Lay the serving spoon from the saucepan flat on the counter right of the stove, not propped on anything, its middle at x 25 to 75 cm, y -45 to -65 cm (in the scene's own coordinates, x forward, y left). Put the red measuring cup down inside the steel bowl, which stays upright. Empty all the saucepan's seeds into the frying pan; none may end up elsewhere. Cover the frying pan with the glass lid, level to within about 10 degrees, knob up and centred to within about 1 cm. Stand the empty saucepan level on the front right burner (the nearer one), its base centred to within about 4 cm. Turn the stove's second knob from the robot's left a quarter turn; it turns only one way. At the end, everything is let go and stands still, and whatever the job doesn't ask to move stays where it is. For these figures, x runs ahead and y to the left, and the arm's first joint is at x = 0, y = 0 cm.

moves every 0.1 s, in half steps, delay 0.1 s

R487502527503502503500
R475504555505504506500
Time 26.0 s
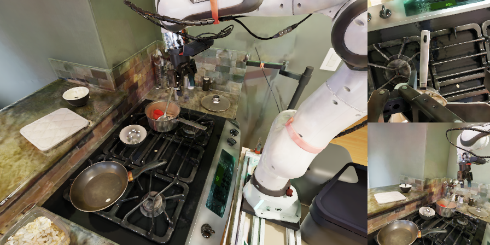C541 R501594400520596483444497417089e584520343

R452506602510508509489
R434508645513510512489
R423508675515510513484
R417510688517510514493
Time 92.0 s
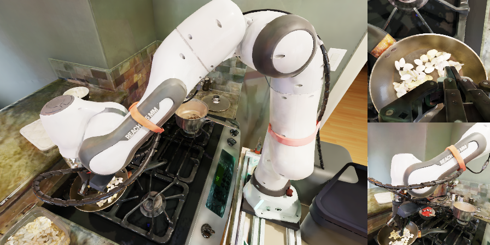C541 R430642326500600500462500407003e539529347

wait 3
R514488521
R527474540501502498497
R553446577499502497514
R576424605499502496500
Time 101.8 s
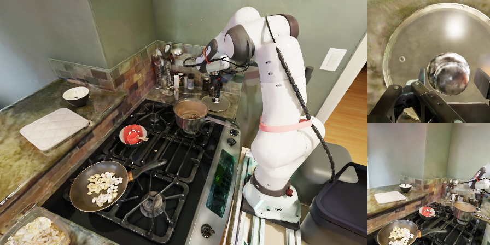C541 R550663494513599491444500417067e555541394

R500498500500500500460
R501498503501500498460
R501500503501500498460
R502500501501500498460
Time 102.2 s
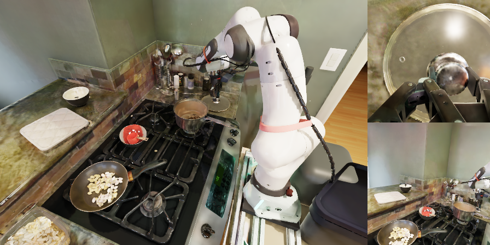C541 R550663494513599490444499417044e555541394

R502500501501500498460
R502500501501500498460
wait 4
R499472502
R497444501
R475396507
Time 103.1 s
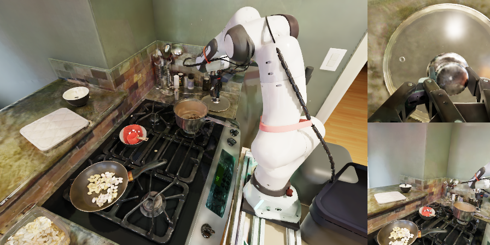C541 R550663494513599490444499417044e555541394

R452354512
R431320514
R421306513
R408316494
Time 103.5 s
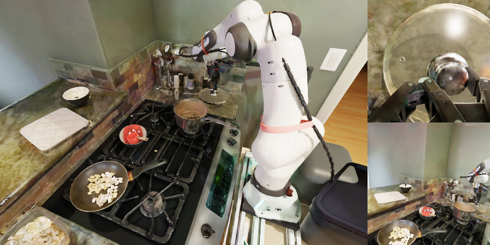C541 R544646496514599490445499417044e555539392

R400334479
R385378445502498501490
R372414420
R365446395500496500490
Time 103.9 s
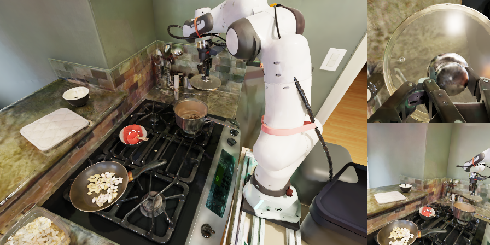C541 R528624494513599490445499417044e554536386

R365466381501494498490
R370476372501494498490
R376478365502494501490
R379476364502494501490
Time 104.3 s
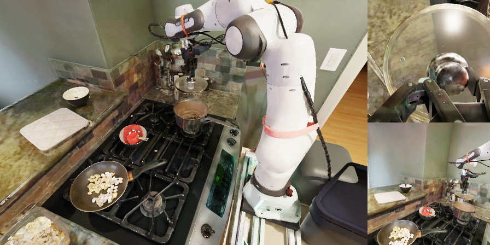C541 R505621479514599490448499415044e551533380

R383474365502494501490
R385474364502494501490
R388474363502494501490
R395478359502494501490
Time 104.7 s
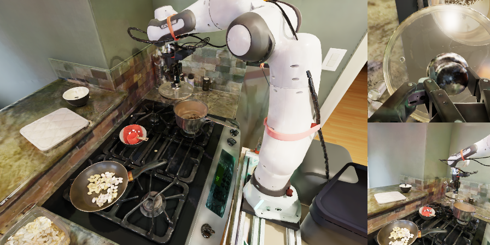C541 R485619460515598491451499413044e548531373

R401480354504494501490
R409482348504494501490
R414484344504494501490
R424486340503492503490
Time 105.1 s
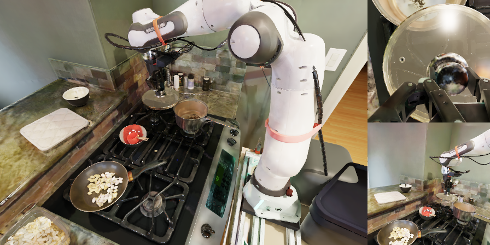C541 R467619439515598491454499411044e546530367

R428490340503492503490
R435492338503492503490
R440494337503492503490
R440496335503492503490
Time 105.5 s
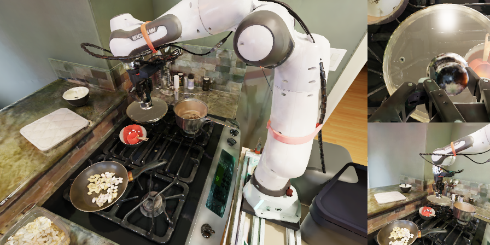C541 R454619415517598491458499409044e545528362

R440498335505494506490
R440498335505494506490
R438498336504494508490
R435498338504492508490
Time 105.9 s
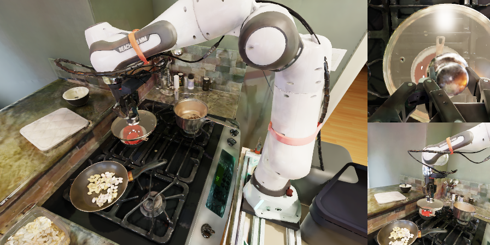C541 R445620393518598492461499408044e543528357

R433500339502492507490
R428504340502492507490
R421506342503494505490
R414506346503494505490
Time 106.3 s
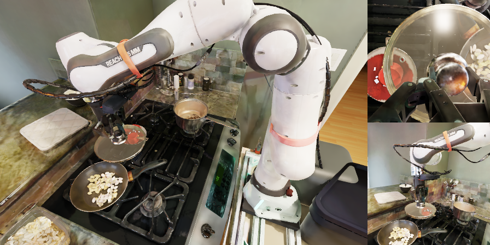C541 R436621364517598494466500406044e540529351

R411506349503494505490
R420504375501494504490
R433502400
R453496443
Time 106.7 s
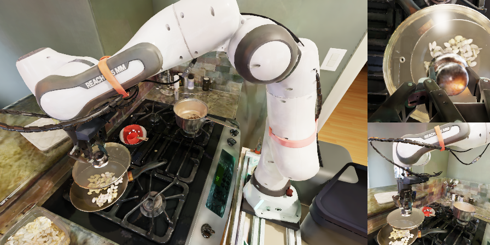C541 R426623341516598495470500405044e533532348

R470492476
R482488497
R491484501
R496484501
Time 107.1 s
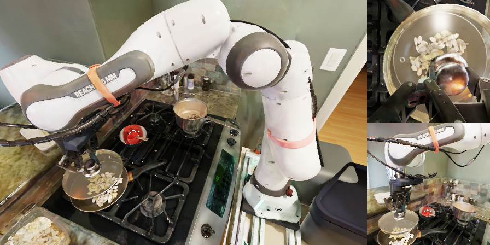C541 R421625336516599494471499404044e529535347

R497484501
R498486499
R498492499
hold
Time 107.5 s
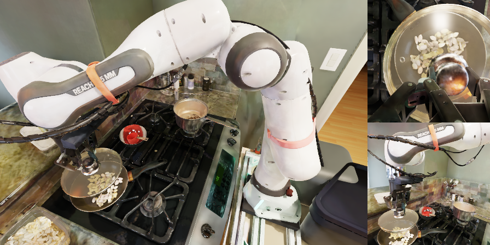C541 R421623337516599495470500405044e529535347

hold
hold
hold
hold
hold
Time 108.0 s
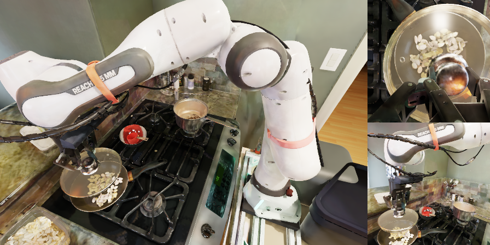C541 R421622336516599495470500405044e529535347

hold
R503528499
R503554499
R503576497
R499588497
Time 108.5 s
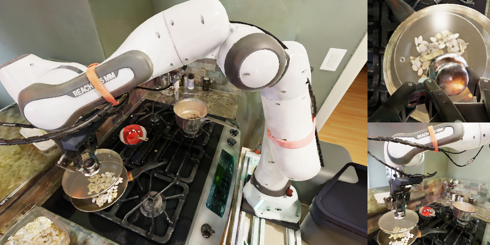C541 R421626336517598495470500405044e528536347

R496580499
R496566499
R496552501
R496544501500500506490
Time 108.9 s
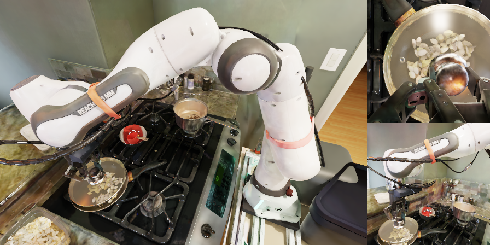C541 R421637336518598495470500404044e525538347

R497530501500500506490
R497518501500500506490
R497508501
R497504501502500507490
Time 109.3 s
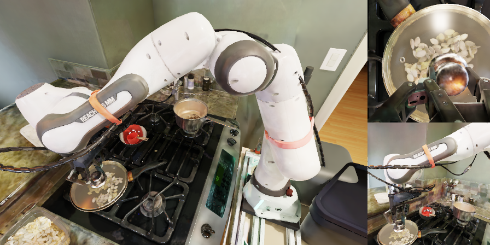C541 R421641336518598494470500404044e524539347

R497502501
hold
R504498501
R504496501
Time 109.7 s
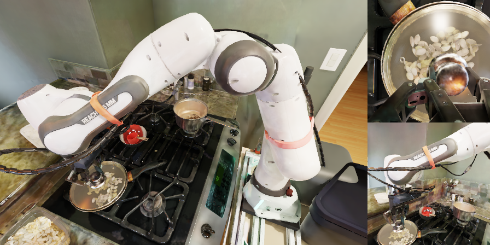C541 R420642336516599495471500404044e525539347

R504496501
R504496501
R504496501
R503496503
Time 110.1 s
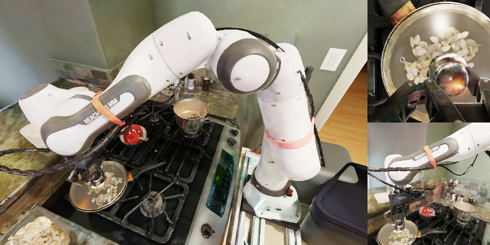C541 R421642336515599495470500404044e525538347

R501498503
hold
hold
hold
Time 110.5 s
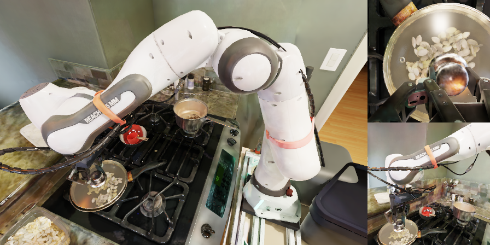C541 R421641336515599495470500405044e526538347

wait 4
R498508499
R498514499
R499512497
R496512499
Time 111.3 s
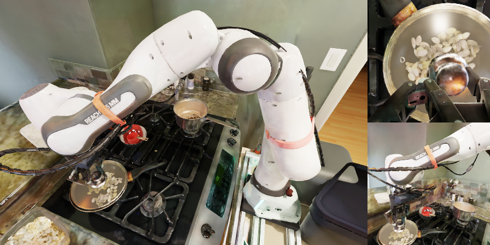C541 R421642336515599495470500404044e526538347

R496510499
R494510498
R494510498
R494510498
R494510498
R496508501
